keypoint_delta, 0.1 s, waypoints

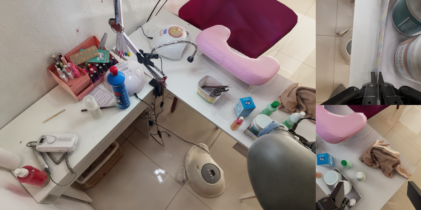R 648 456 358, -2 89 45, 100 -1 7, 88. L 500 878 253, -16 95 27, 59 -13 80, 3. Camera 867, 0 87 49, 100 0 0

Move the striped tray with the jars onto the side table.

R500500500496500500504500500 L499501500509498511492502488
